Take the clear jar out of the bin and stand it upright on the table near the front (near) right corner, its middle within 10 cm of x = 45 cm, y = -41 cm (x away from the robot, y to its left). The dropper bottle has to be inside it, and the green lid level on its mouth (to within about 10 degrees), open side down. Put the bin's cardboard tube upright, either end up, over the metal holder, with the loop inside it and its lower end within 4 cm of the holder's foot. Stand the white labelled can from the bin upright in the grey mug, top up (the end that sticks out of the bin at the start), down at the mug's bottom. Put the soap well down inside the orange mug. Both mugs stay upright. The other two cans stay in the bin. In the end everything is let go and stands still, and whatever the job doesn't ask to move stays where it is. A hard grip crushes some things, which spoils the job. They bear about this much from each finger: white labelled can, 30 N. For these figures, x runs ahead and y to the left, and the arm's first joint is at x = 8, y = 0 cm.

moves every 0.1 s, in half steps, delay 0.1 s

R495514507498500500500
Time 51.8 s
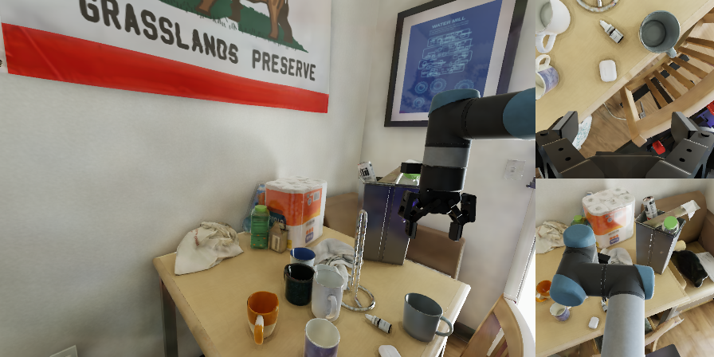C512 R588555364500600494600500495085

R485552522494498499500
R469608541486494500500
R459664546478492499500
R454702535474490501500
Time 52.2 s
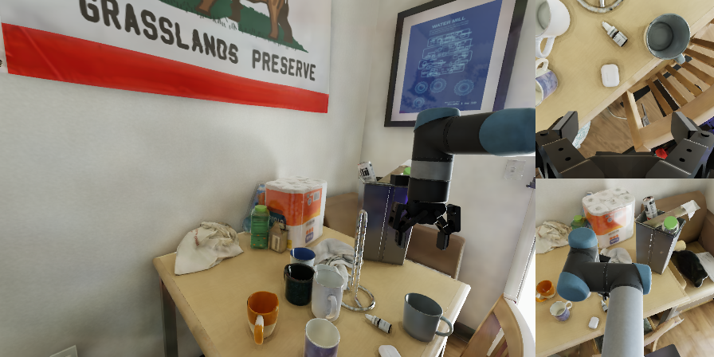C512 R585567370500599490600500497085

R457720509472490501500
R464718484472490501500
R474698465474492499500
R485658456480492498500
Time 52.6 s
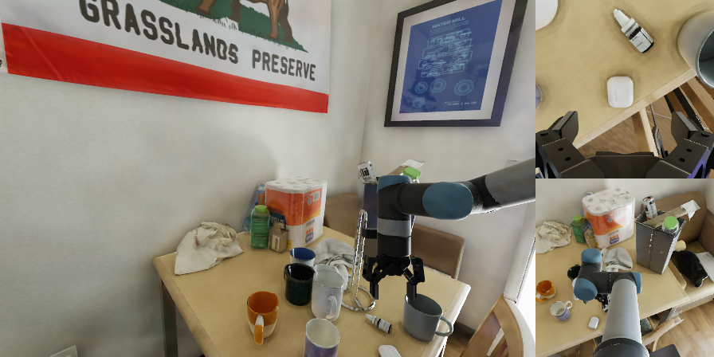C512 R578605372501596473600500503085

R492600463486496498500
R497546477492498499500
R499512490
R501502494
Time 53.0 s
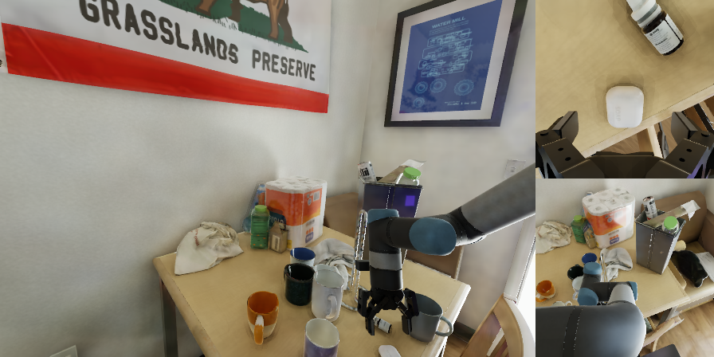C512 R576622367502594466600500506085

R501502494
R501502494
R501502494
R500502496
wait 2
R500508496500500500475
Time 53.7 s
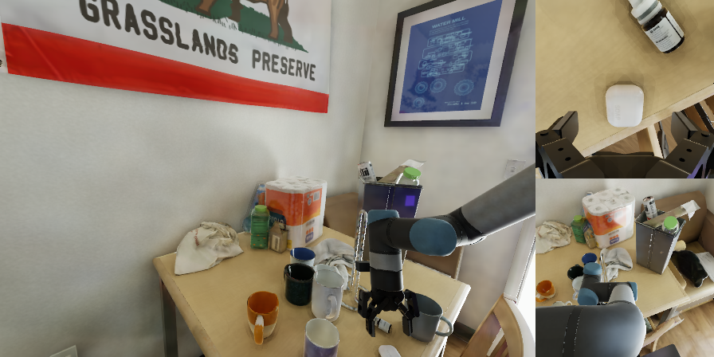C512 R576622367502594466600500506085

R500518496500500500475
R501524494500500500476
R501524494500500500491
R501524494
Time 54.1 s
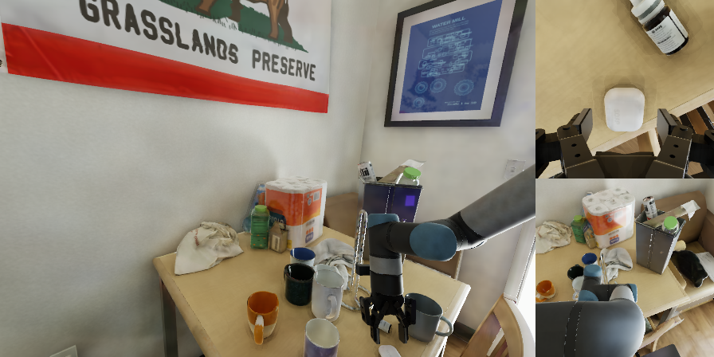C512 R576625366502594466600500506060

R499526494
R499526494
R501524494
R500518496
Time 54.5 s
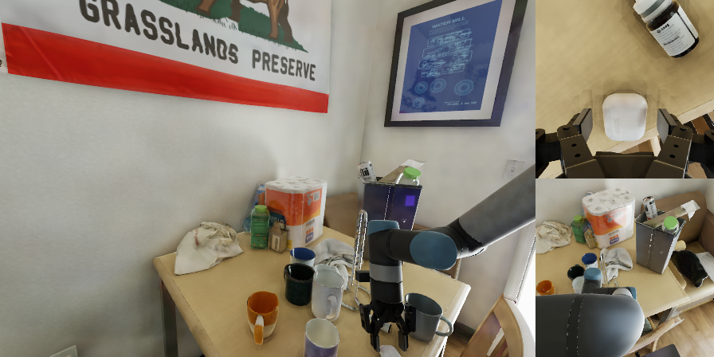C512 R576630365502594466600500506060

R500514498
R500506498500500500483
R500504498500500500483
R500500500500500500483
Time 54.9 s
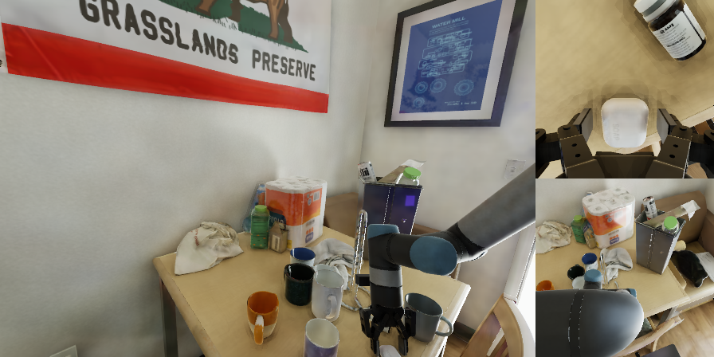C512 R576632364502594466600500506052

hold
hold
R500498502
R500496502500500500479
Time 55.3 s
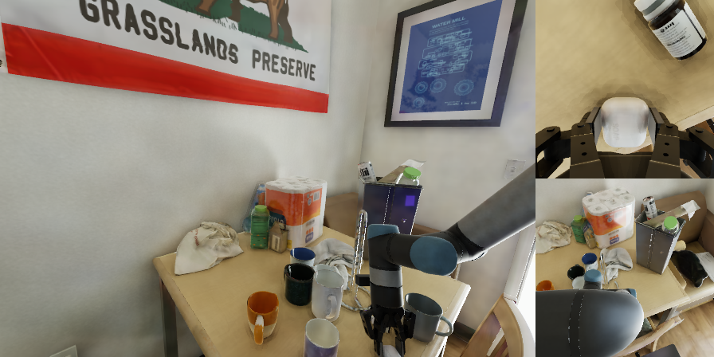C512 R576632364502594466600500506043

R500494504500500500479
R499484506500500500479
R499476508
R499470510
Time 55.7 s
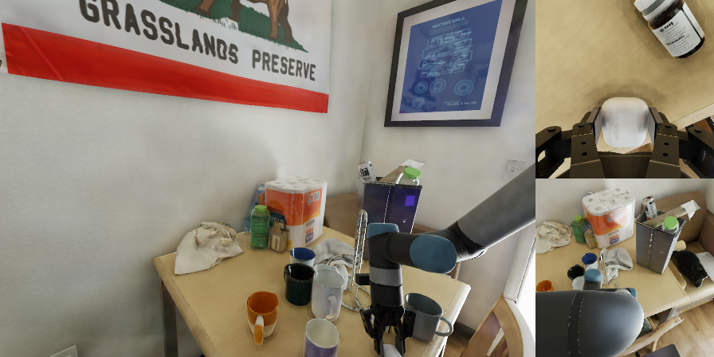C512 R576630364502594465600500506042

R501470510
R501470510
R501470510
R501470512
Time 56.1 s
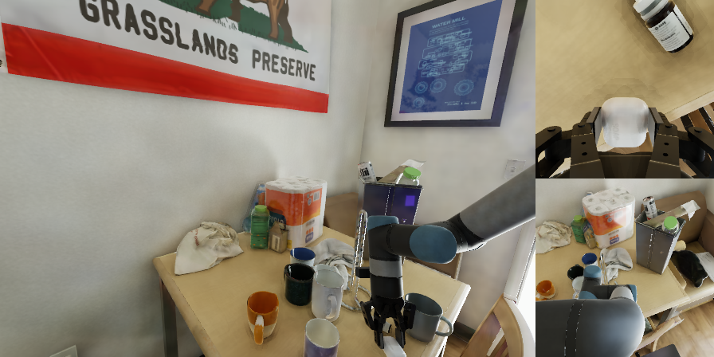C512 R576625365502594465600500506042

R501468512
R501478508
R501490506
R502498504
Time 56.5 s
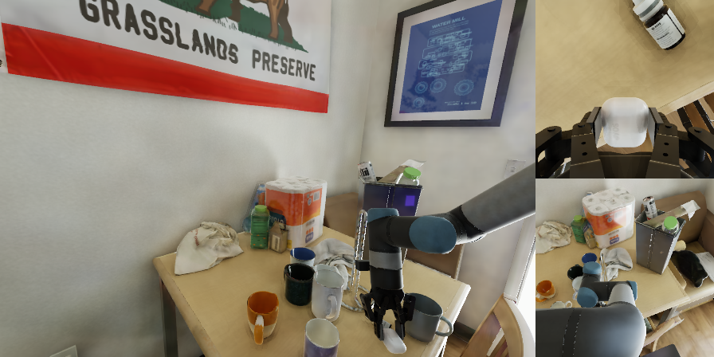C512 R576621366502594465600500506042

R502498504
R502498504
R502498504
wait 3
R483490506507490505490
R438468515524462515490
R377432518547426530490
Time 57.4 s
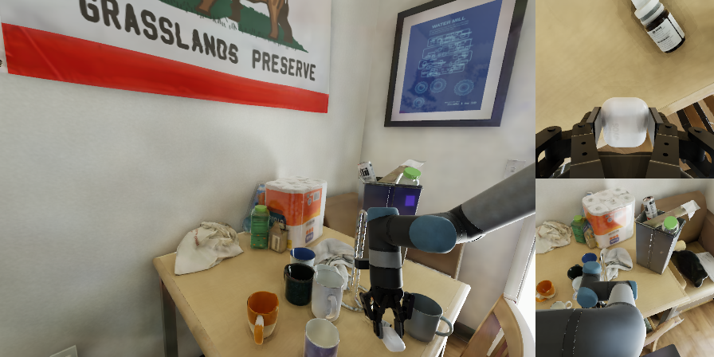C512 R574620368502595468599501510042

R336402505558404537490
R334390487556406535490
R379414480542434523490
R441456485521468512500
